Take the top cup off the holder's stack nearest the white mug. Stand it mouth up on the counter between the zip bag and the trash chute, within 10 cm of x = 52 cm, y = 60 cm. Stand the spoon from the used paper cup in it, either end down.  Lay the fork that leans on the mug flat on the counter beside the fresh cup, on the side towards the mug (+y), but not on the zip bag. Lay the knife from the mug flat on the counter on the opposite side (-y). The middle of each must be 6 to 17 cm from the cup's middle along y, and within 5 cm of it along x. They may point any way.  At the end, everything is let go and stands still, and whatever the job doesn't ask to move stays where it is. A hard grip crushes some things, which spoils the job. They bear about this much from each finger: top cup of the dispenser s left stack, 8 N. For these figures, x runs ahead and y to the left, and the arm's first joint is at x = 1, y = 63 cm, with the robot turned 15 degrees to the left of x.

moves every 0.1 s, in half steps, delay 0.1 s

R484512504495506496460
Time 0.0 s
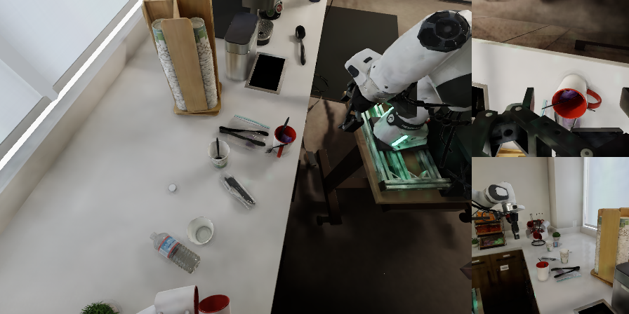C563 R582639360500596527481526405088e691546380

R468526509488512490460
R445542515481520486460
R424554515474526482460
R428548511474524482464
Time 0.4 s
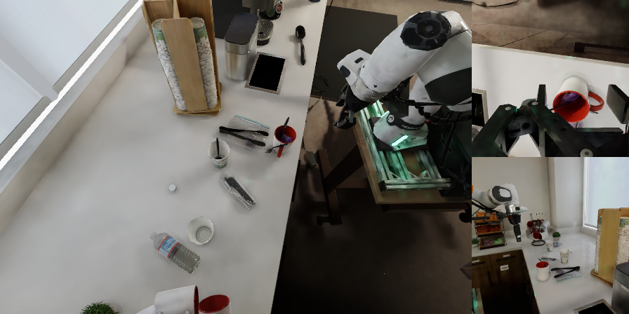C563 R578644362506597522476523406057e684545380

R422552508472524481473
R419552506472524481483
R428542503476520484492
R423544506474522482500
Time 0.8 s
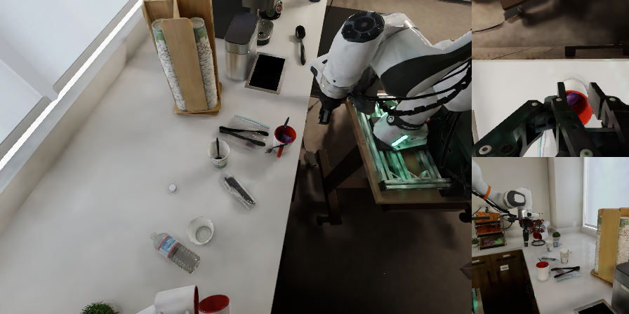C563 R569652365517598510466515407030e668544382

R419548506472524481500
R429540506474520484500
R426546509472520481500
R429546508472520481500
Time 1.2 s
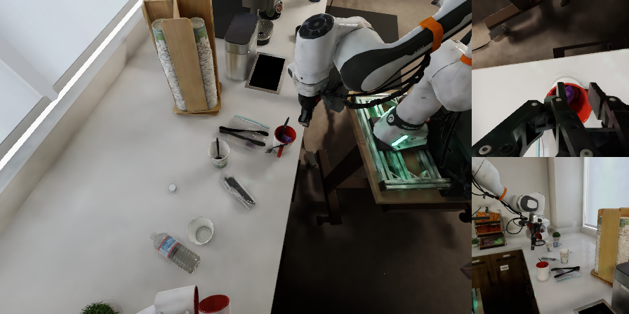C563 R559659367525597497456508411030e652546385

R433540507474518482500
R444538504478514483500
R456534501483510487500
R466528496486506490500
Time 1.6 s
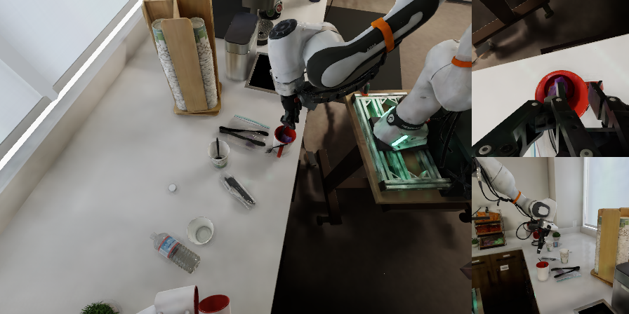C563 R551667369530594485449503414030e639550388

R475520494488504492500
R480514496490504493500
R484510499491504495500
R485506500491504495500
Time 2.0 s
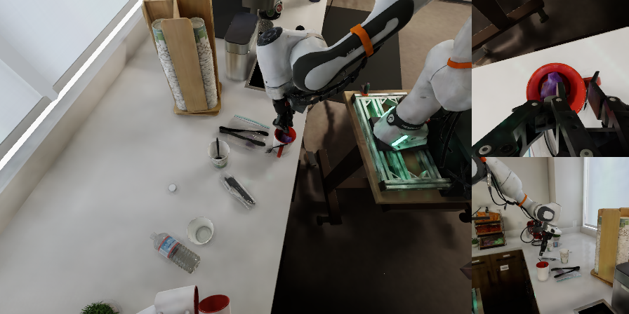C563 R547671368532593482447502415030e633553389

R485506500491504495500
R485506500491504495500
R487506500491502495500
R492502500493502496500
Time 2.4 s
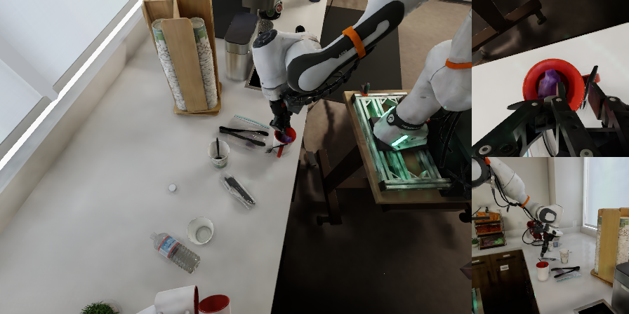C563 R546673369533592481446502416030e630554390

R494498498493500496500
R496494499494500498500
R498490499494500498500
R501490498494500498500
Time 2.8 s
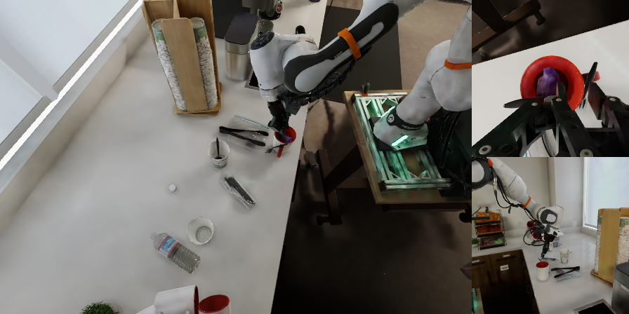C563 R545674369533592480445502416030e629555390

R501490498494500498500
R502492501
R501494502
R501496502
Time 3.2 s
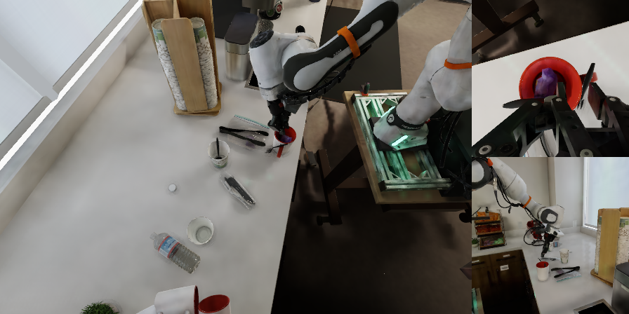C563 R545673368534592478445500416030e629555390

hold
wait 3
R500506479
R498510460
R501524448501502498500
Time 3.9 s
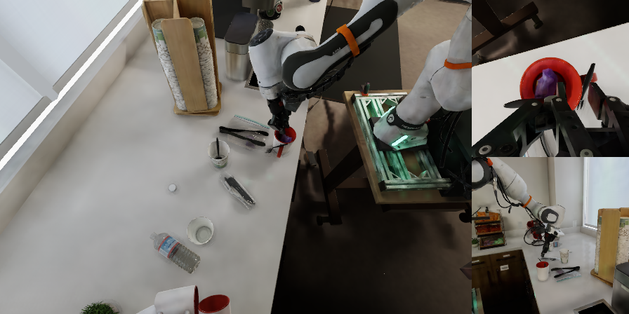C563 R545673367534591477446499416030e628556390

R502536444
R502540453
R498536466503506503500
R496534478503506503500
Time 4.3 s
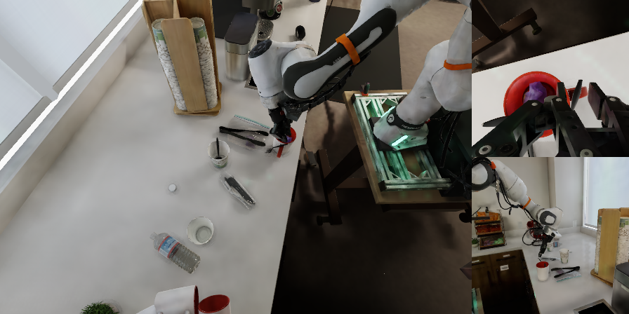C563 R547677360537590477447500415030e627557389

R498532485503506505500
R502532488505506506500
R504530489505506506500
R506530487505506506500
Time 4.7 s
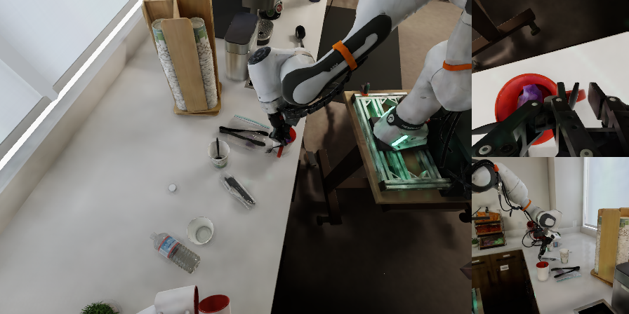C563 R547680359537590477447500416030e625558389

R506528487505506506500
R506528487505506506500
R505524489503504503500
R503518490503504503500
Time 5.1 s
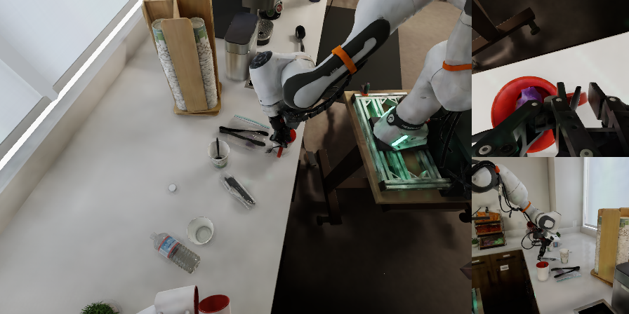C563 R548682359537590477446500416030e625558389

R500514492503504505500
R498512493505506506500
R498510493505506506500
R500510494505504506500
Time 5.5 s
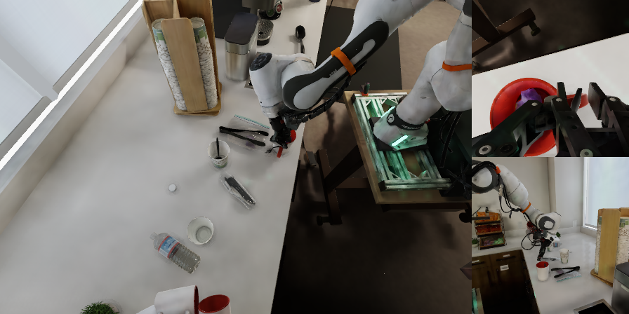C563 R548683359536590477446500416030e624558389

R502508494503504503500
R503504497
hold
R501498502
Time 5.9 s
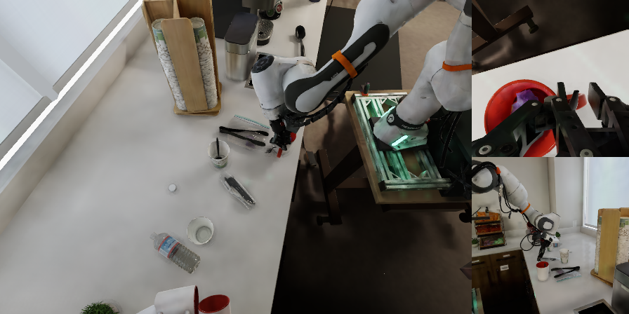C563 R548685357535591477444500417030e624558389

R501496502
R501496502
R501496502
R503496503
R503498503
R501498502
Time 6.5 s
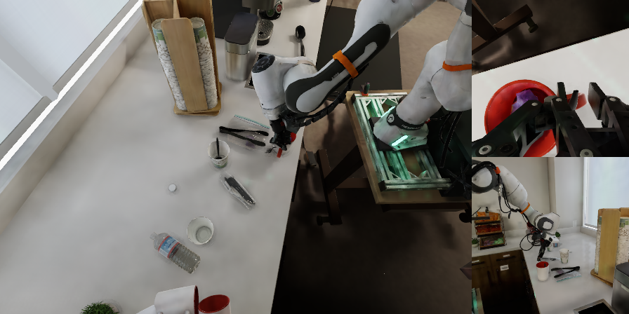C563 R548684357534591477444500417030e625558388

hold
hold
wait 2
R501500502500500500470
R501500502500500500470
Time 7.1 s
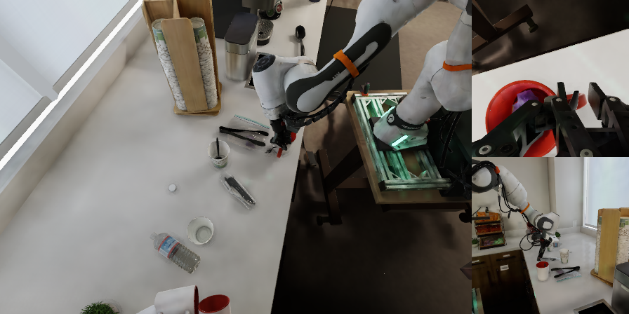C563 R548684357534591477444500417027e625558388

R501500502500500500473
R499500502500500500482
R499500502500500500492
R499500502500500500493
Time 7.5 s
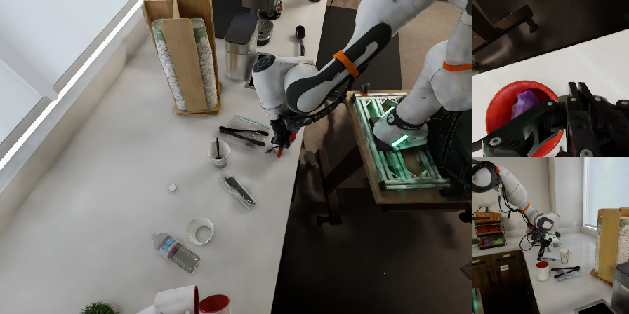C563 R548684357534591477444500417007e625557388

R499500502500500500493
R499500502500500500493
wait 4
R500476500
R500450500
R500410500
R504376499
R502356499500498500493
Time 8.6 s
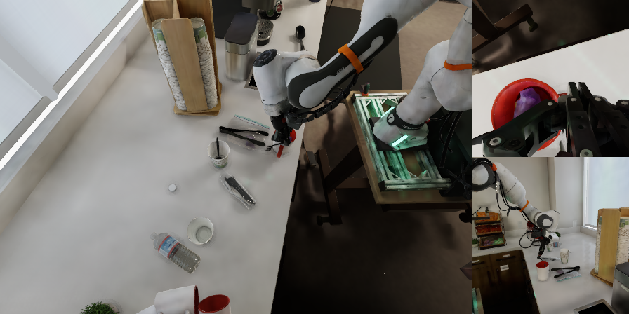C563 R548676358534592478445500417007e629555388

R503348497
R507386511496486507493
R511426526493474517493
R515474540489464522493
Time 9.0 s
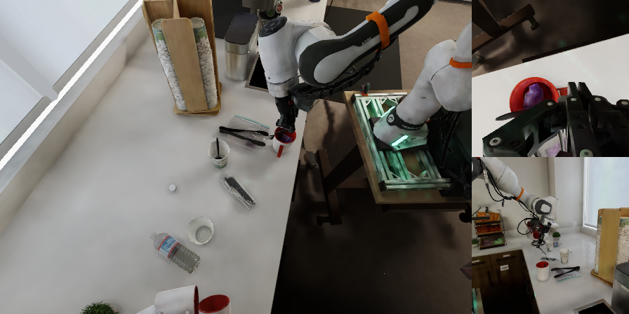C563 R547657360529593480449497414007e639550387

R520510550490458526493
R519530554489456530493
R517536553490454533493
R518534551490454533493
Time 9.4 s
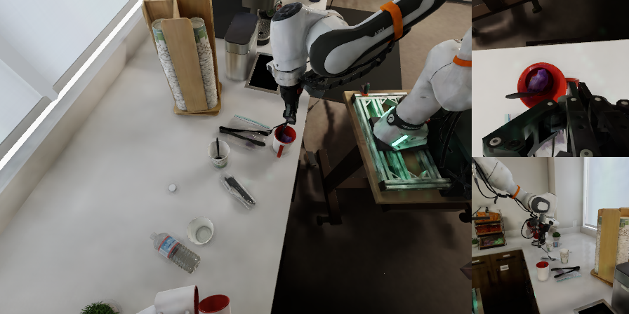C563 R549659368521596481469488406007e646547387

R516530549489456534493
R516528549488456534493
R517526547487456536493
R515526548487456536493
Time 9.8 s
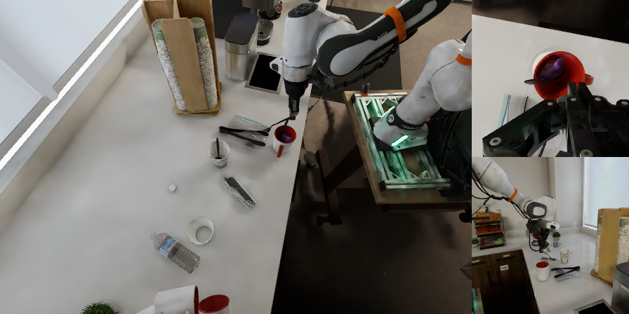C563 R551664377510598481493481402007e652546388

R515526548489456536493
R513526548489454536493
R511524547489454536493
R511524547489454536493
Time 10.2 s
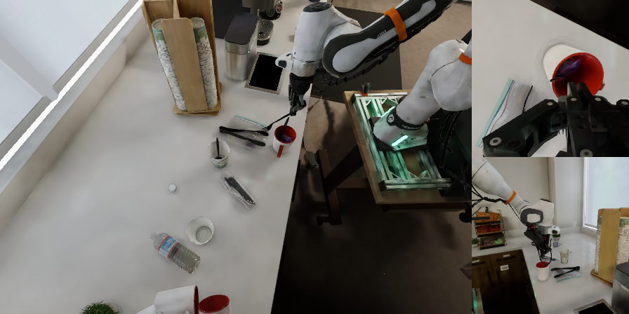C563 R554669385499597477518477404007e656545388

R508524549489456536493
R508524549491456537493
R506524550491456537493
R506524550491454537493
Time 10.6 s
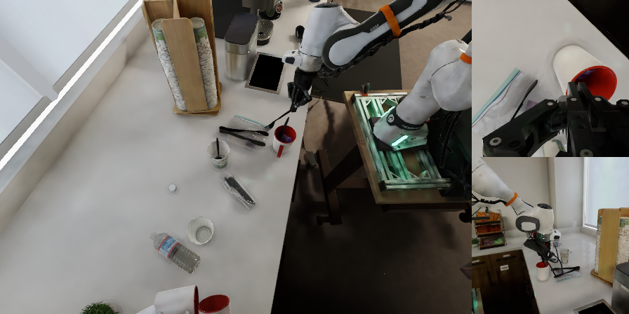C563 R556673393488595470542477412007e658544389

R503524551491454537493
R501526552493456538493
R498530554493456538493
R498540556493456538493
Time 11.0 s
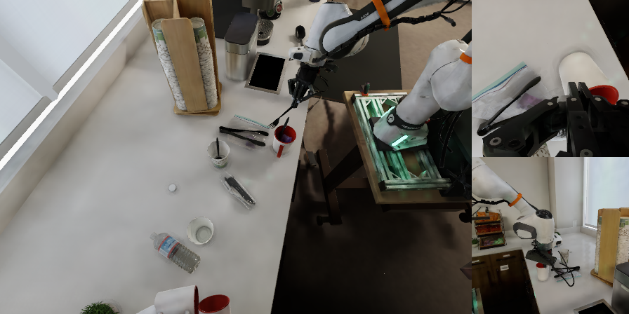C563 R559677401480590462564483425007e657545392

R496548555493454536493
R497560558491456535493
R495568557490456533493
R487556544490466526493
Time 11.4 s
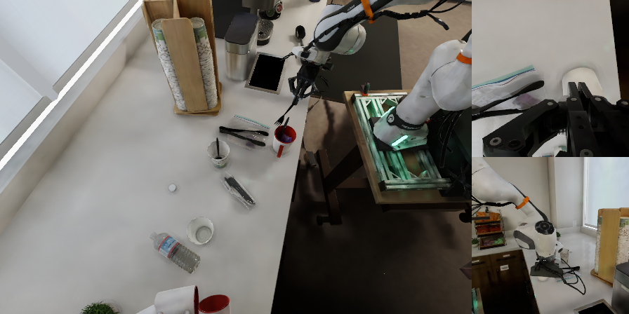C563 R562684409474585455580493440007e652546396

R479564540492474520493
R477574535493480517493
R477582533494482513493
R479572529493486510493
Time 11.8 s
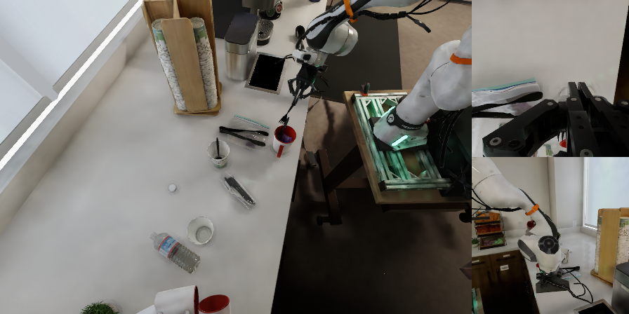C563 R564693415472583451586499449007e643549401

R478568525494490506493
R475560522494494506493
R474552517496496507493
R473544515496496507493
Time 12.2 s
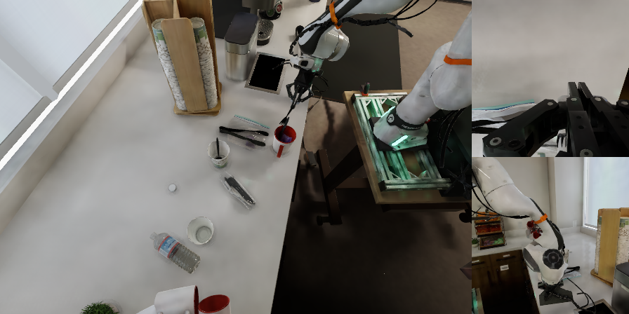C563 R564702418473582449587498451007e636554405

R475538513496498507493
R473532513496498507493
R473528513496498505493
R474526511496498505493
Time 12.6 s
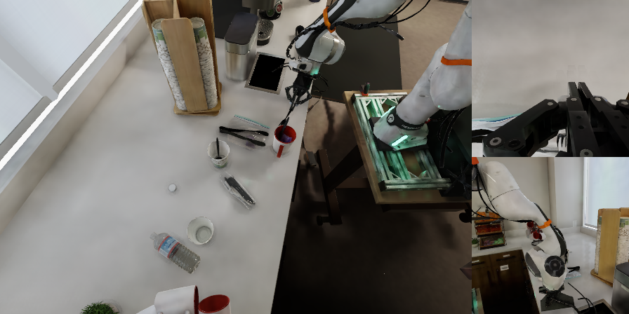C563 R565707419473582449588498452007e632556407

R474526509496498507493
R476526509498498508493
R477522508498498508493
R475518507498498506493
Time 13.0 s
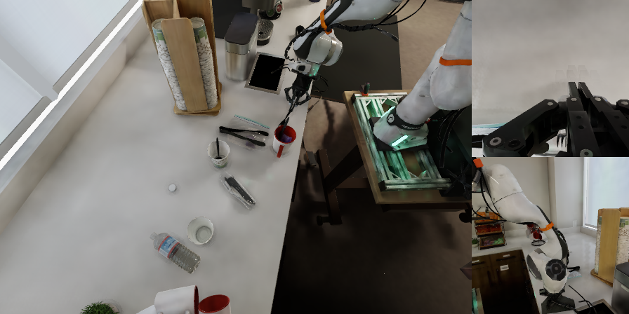C563 R565709420473582449588498452007e630558408

R475512505498498506493
R474510504498498506493
R475508505498498506493
R475508505498498506493
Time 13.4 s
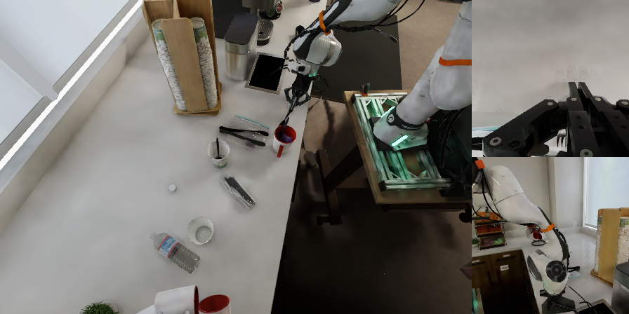C563 R564710420473582449588499452007e629558408

R479508502496500505493
R485506500
R492504498
hold
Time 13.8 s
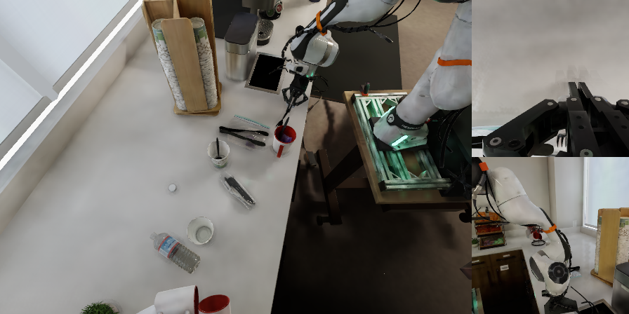C563 R562711421472581448588500452007e627560409

hold
R501494498
R502494499
R502496499
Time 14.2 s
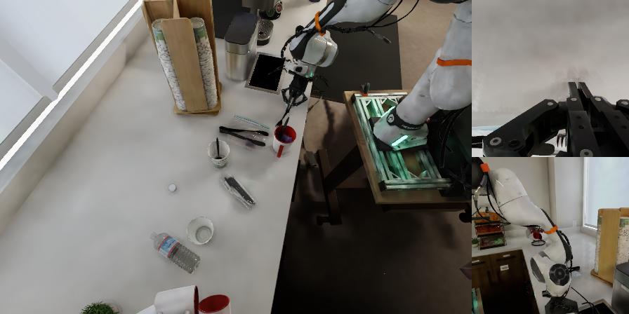C563 R561711421472580447588500452007e627560410

R502496499
R502496499
R502496499
R502496499
R502496499
R502496499500500500520
R502496499500500500520
R502496499500500500519
R502496499500500500510
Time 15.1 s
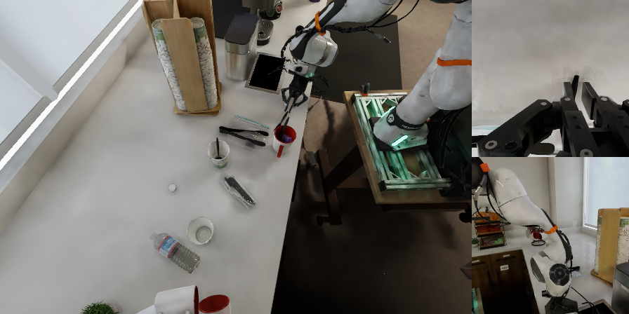C563 R561711421471580447588500452025e627560410

R504498499
R504500499
R504500499
hold
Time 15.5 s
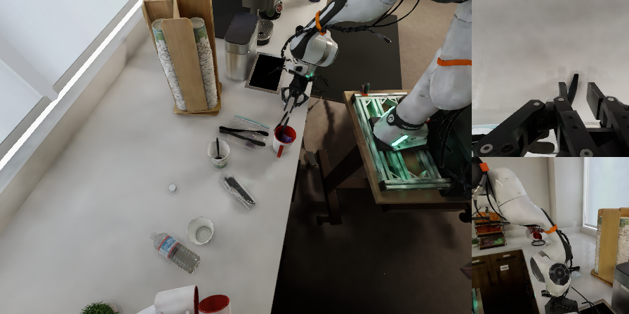C563 R561711421471580447588500452027e627560410

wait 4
R501476502
R503452505
R496414507502500499540
R491384510505500497540
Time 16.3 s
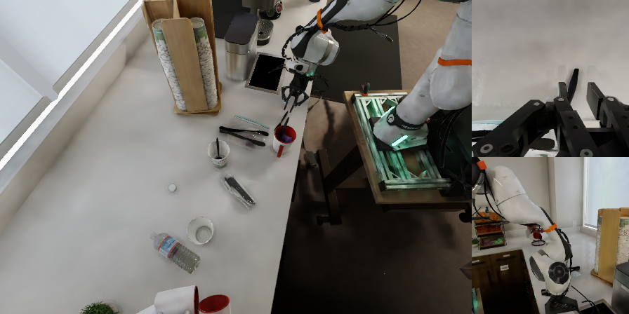C563 R561706421471580447588501452029e631557408

R467364505513504498540
R447356496521508498540
R433356488526510497540
R423364485532510497532
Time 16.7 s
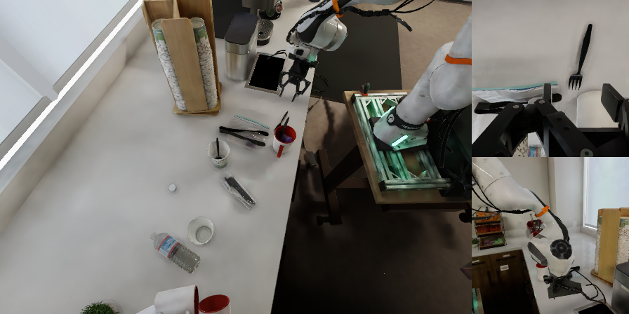C563 R553686422469582453587505450065e642550402

R417370485534512498523
R411374490534512498514
R405374496534512500505
R399374501533514502500
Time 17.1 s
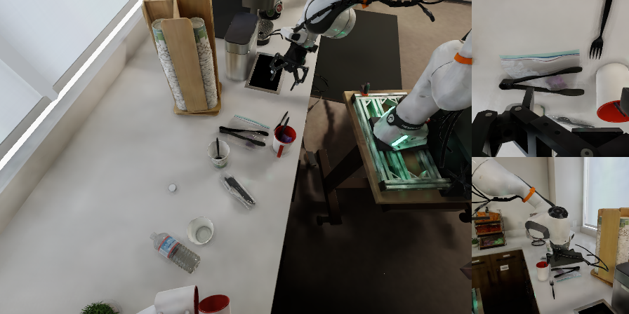C563 R542665419468589467585512448088e653546395

R395374501533514502500
R391376500533514502500
R387374499532514504500
R384374496530514503500
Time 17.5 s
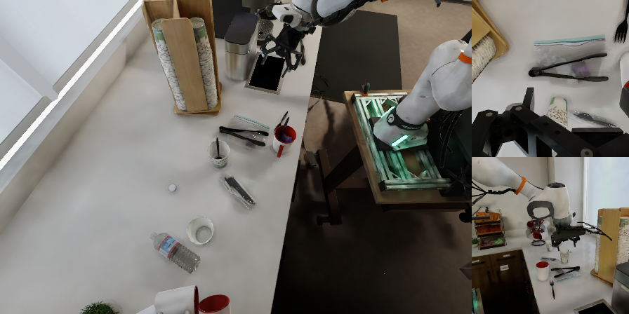C563 R529645419465592484582521447088e657545392

R385374494529514502500
R385374492529514501500
R383376493529514501500
R376378494527512500500
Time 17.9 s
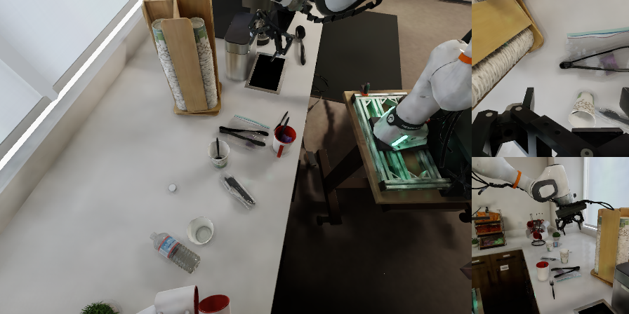C563 R517624418463593500578531446088e655545391

R369384498527512500500
R361388502527512500500
R350404519525514499500
R337418534525512501500
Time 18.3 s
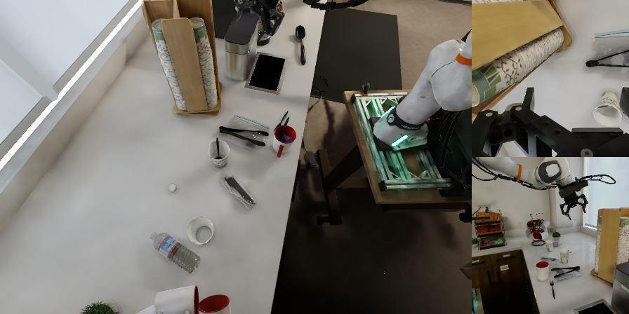C563 R504604418463592515576539447088e647547392

R365454530516510501500
R382482531512508502500
R402500527508506500500
R415502524508506500500
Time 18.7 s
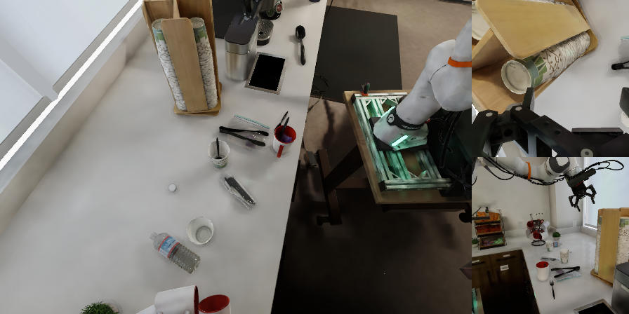C563 R490597423463590522574543448088e634553394

R427500521506506500500
R434500517506506500500
R442500514506504502500
R445504510506504502500
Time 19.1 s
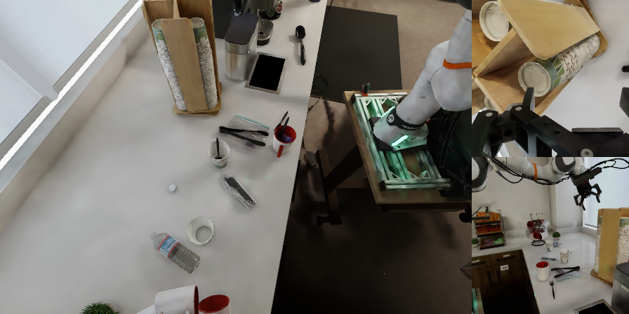C563 R485596426463590523573543448088e627557395

R449506510506502502500
R451508508506502500500
R453508509506502500500
R456508506506502500500
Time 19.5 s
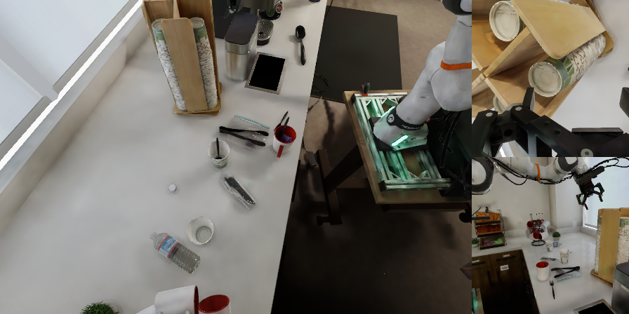C563 R482595428463590524573544447088e623560396

R461510503506502500500
R466512500506500500500
R471512498
R474512496
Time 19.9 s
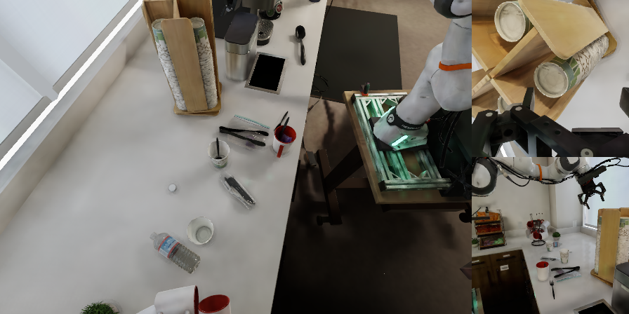C563 R480595429463590524572544447088e620562397

R474512496
R476510495
R482506497
R490500499
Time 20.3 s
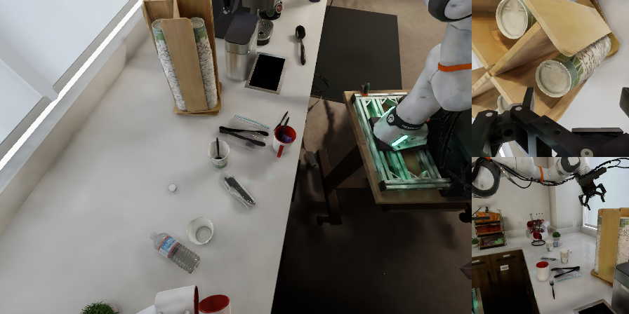C563 R477597428464589526573545449088e618563396

R498496501
R501494502
R504496501
R504500499
